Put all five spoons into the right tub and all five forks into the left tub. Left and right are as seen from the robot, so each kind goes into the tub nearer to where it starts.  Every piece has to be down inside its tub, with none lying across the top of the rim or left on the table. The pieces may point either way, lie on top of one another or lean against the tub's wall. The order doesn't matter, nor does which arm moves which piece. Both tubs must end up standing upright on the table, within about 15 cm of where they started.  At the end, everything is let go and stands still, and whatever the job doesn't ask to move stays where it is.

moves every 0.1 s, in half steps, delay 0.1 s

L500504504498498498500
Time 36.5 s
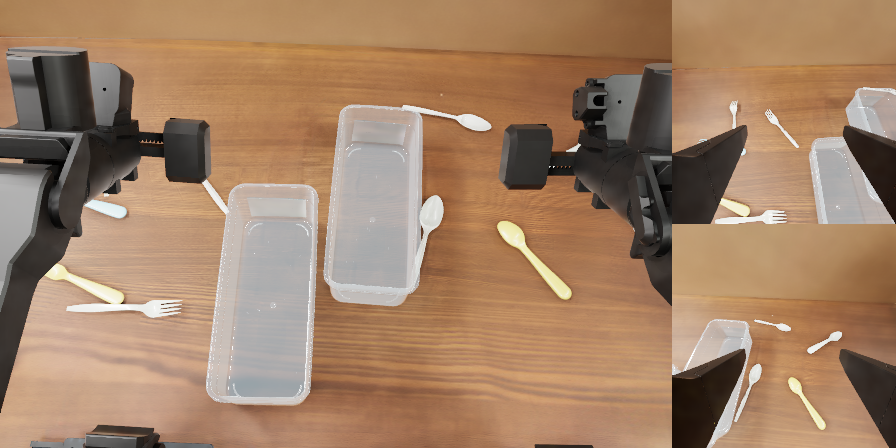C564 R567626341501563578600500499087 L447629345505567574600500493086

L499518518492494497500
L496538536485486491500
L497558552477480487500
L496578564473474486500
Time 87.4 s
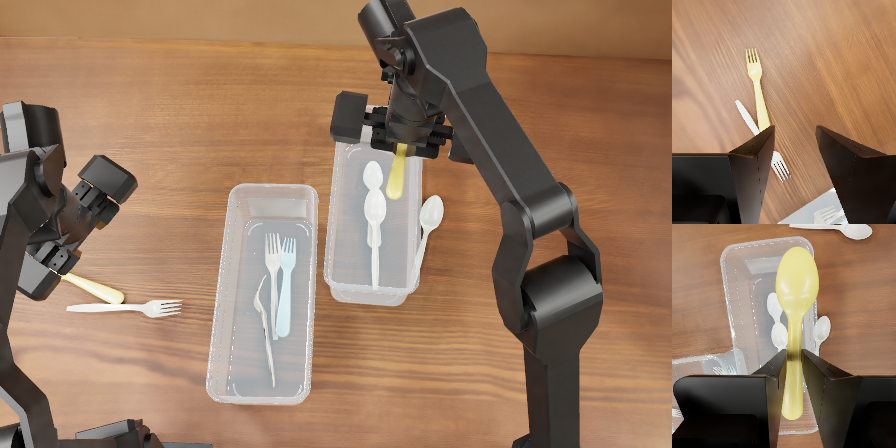C564 R525658356500598518598503482011 L411678327481597516547495588037

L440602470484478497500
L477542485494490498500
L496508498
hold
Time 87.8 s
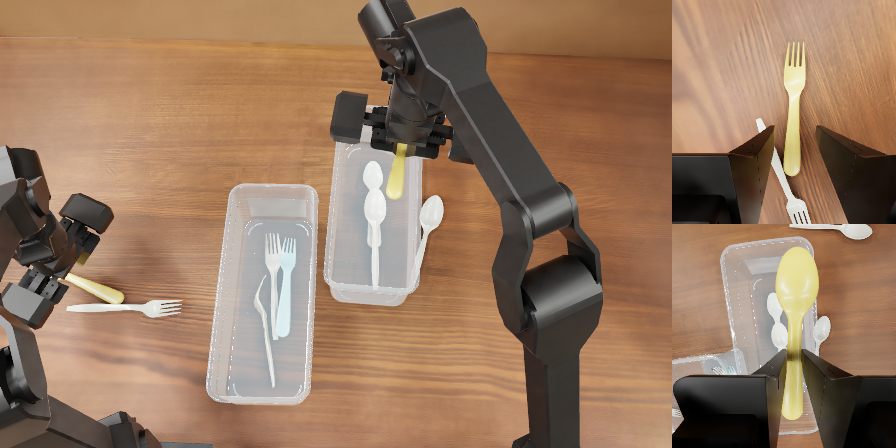C564 R525658356500598518598503482011 L404691323481598507538500593037

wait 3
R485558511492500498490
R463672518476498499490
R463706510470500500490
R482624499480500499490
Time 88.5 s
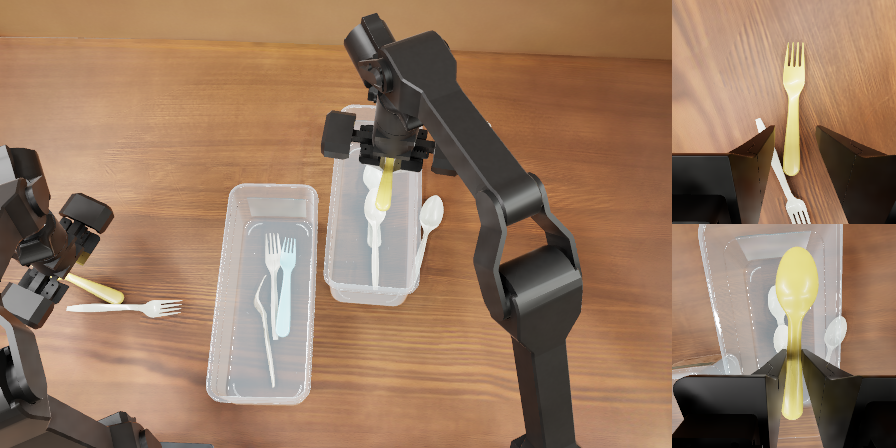C564 R519687357500600504598500482011 L404691323481598507538500593037

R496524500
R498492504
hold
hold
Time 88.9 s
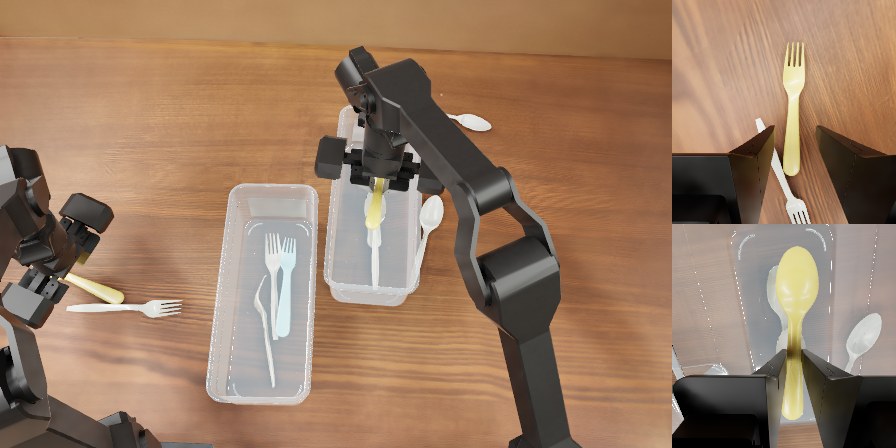C564 R519687357500600503598500482011 L404691323481598507538500593037

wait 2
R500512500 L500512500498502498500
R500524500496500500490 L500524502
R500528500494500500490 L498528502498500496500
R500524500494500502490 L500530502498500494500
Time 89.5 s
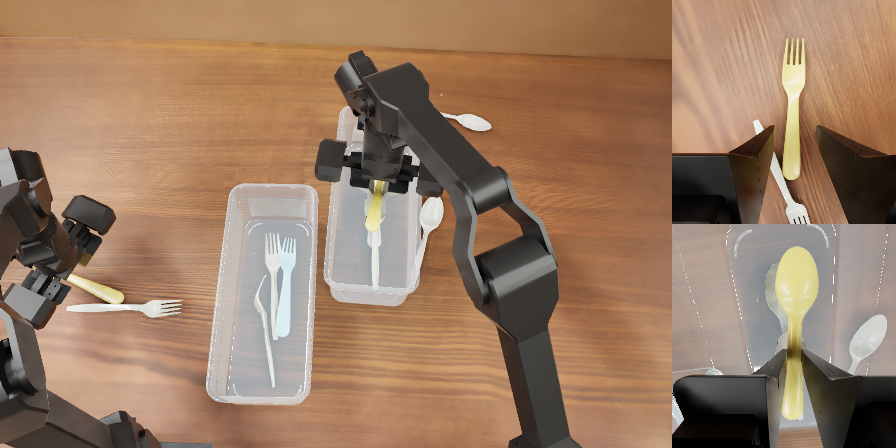C564 R519691357501600501598499482011 L404694324483598507538501593037

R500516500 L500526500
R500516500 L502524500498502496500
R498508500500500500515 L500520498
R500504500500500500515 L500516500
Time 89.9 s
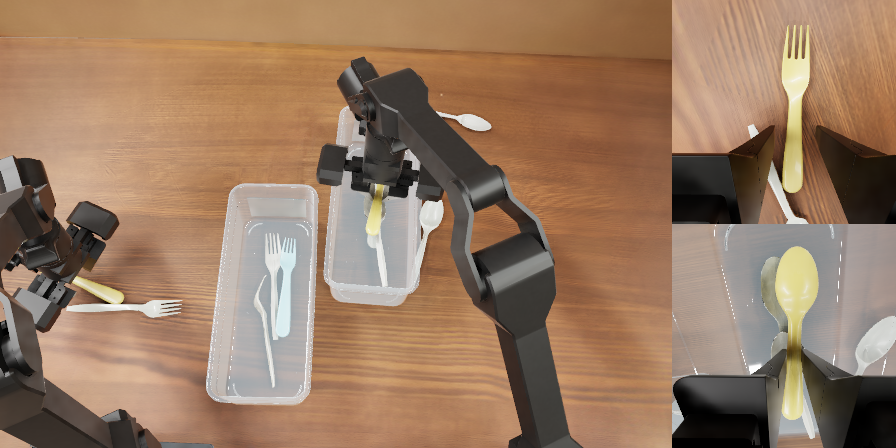C564 R519694357500600500598500482011 L404699324486599505538501592037

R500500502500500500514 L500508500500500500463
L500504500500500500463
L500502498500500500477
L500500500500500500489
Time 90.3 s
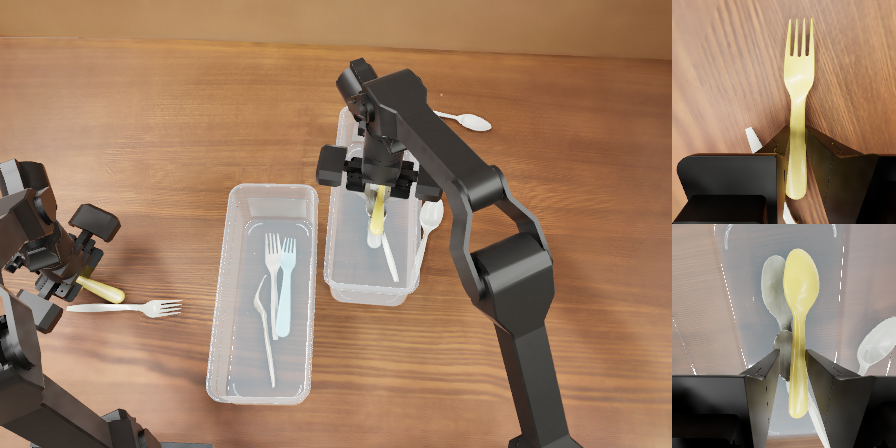C564 R519694357500600500598500482024 L404700324486599506538500592011

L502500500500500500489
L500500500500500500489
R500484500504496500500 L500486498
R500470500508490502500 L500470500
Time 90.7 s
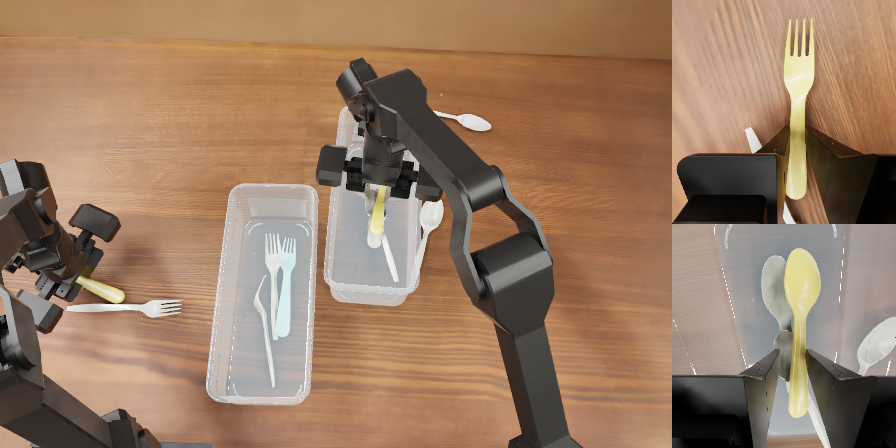C564 R519692357500600501599501484024 L404699323486599505538501592011

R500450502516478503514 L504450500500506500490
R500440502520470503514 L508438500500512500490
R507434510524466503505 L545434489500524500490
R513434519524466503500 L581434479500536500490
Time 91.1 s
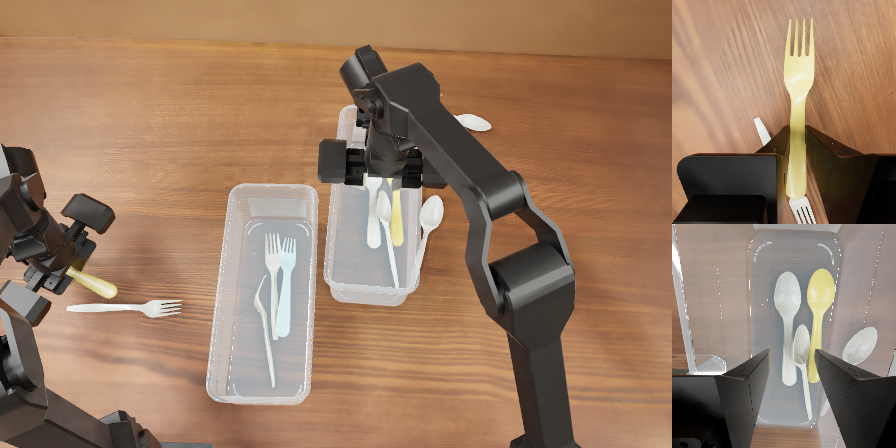C564 R519682358496599513600504502036 L406688323486599506546501589011

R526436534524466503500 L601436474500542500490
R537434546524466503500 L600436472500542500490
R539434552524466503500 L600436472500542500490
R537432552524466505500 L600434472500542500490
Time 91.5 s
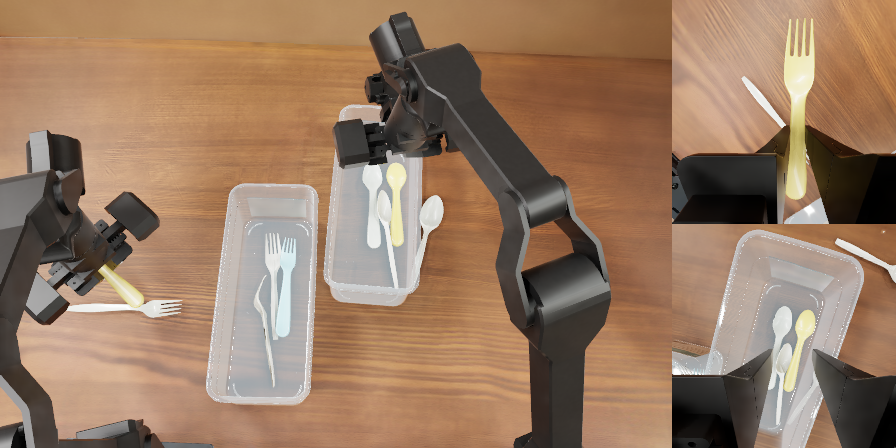C564 R526669367489596527597504526036 L427675318489599510570500572011

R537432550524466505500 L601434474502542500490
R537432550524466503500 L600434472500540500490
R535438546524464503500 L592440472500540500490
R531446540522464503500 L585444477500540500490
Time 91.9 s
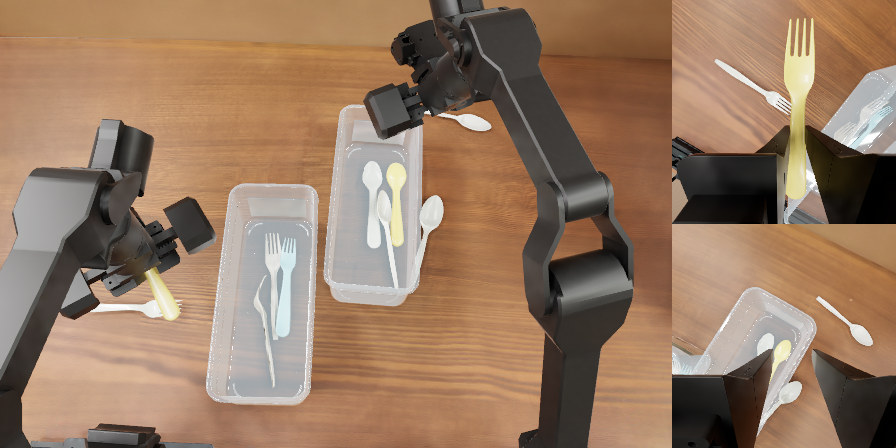C564 R533656377478589539587501548036 L446662313493599513588500548011

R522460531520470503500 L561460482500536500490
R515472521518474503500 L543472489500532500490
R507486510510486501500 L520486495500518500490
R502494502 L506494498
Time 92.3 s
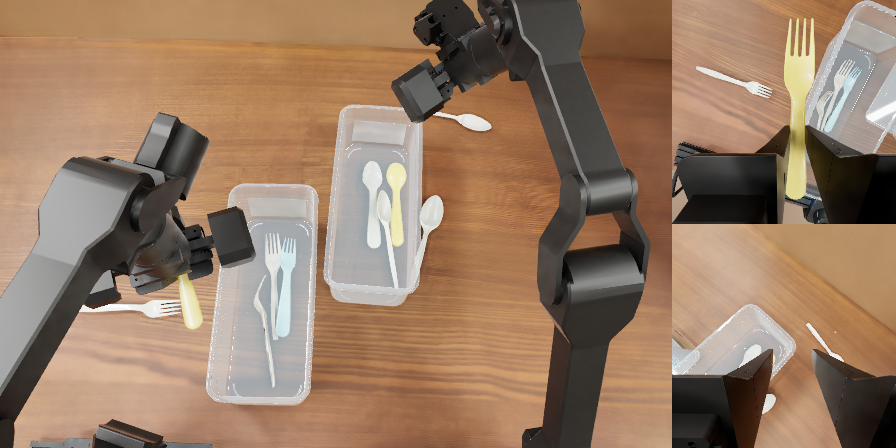C564 R536650382468584544577496564036 L456656310496599514596500528011

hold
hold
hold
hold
